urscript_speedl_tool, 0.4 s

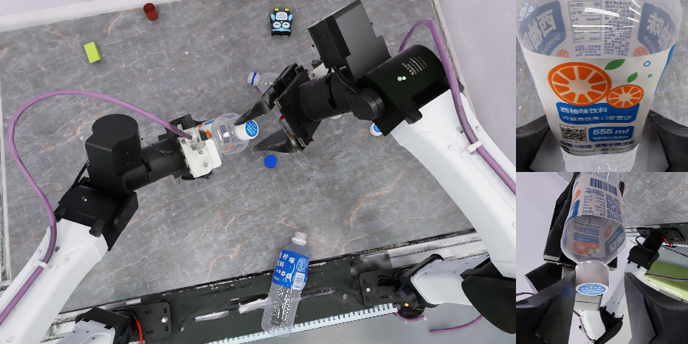R -9 497 160, -70 71 1, 54 54 -65, 46. L -94 594 177, 76 44 48, 33 38 -86, 53. Camera 753, 0 98 19, 100 0 0

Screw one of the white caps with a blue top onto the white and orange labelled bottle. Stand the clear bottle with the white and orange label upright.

speedl(in_tool([0.031, 0.015, -0.081, -0.11, 0.05, -0.32]), a=5) # right
rq_move(116) # right
speedl(in_tool([-0.030, -0.033, 0.019, 0.04, 0.10, -0.07]), a=5) # left
rq_move(216) # left
